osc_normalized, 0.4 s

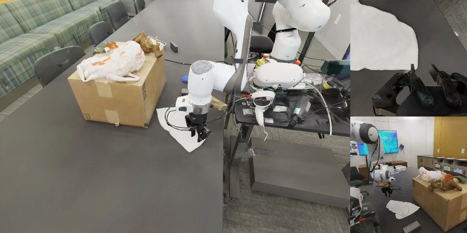R 354 442 85, -2 0 -100, -77 63 2, 36. Camera 317 1009 718, 17 -72 -67, -97 -22 -1

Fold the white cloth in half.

[0.002, -0.001, -0.001, 0.000, 0.000, 0.000, 0.16]
